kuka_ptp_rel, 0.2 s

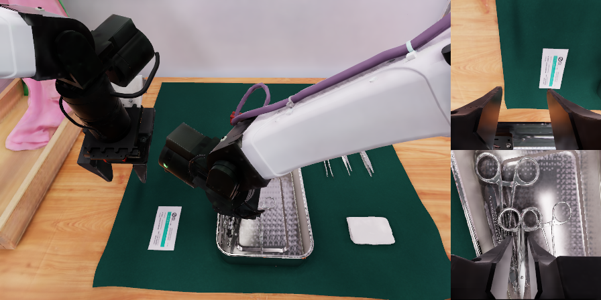R joints 60 110 66 -32 38 67, 255 -26 27, 62 -15 -77, -21 -98 2, 19. L joints -30 87 65 -53 -9 -28, 255 168 116, 30 0 -95, -1 -100 0, 56. Camera -69 -10 494, 71 2 -70, 2 -100 -1

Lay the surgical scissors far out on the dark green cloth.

R: PTP_REL {A1 0.09, A2 -0.16, A3 0.15, A4 -0.07, A5 0.24, A6 0.03}
R: GRIP(15.3)
